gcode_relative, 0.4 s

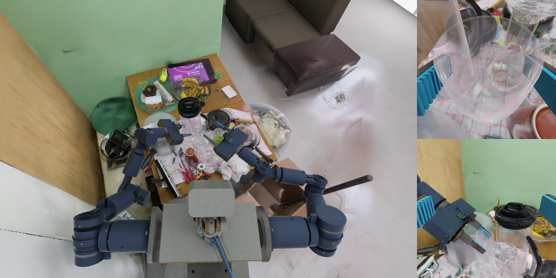R 483 -29 374, 67 74 0, 74 -67 0, 92. L 601 113 182, 42 -69 -59, -85 -52 0, 63. Camera -85 18 1288, 49 -3 -87, -2 -100 2

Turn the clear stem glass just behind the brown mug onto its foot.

T1 G91 G1 X0.0 Y0.0 Z0.0 A0.0 B0.0 C0.0 S92.0
T2 G91 G1 X0.0 Y0.0 Z-1.1 A0.0 B0.0 C0.0 S81.3
